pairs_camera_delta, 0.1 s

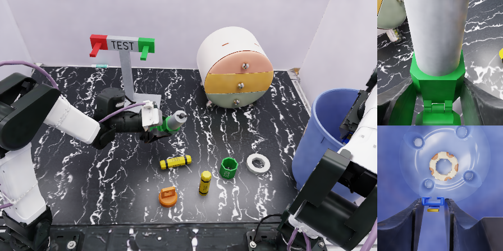R 401 24 676, 26 25 93, 81 47 -36, 22. L -64 2 839, 94 0 34, 9 96 -25, 46. Camera 708, 6 -69 -72

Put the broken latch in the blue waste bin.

R: position x=+14 y=-1 z=+8 rotation rx=+3.5 ry=+4.7 rz=-0.9 grip=-22 | L: position x=+0 y=+0 z=+0 grip=-11
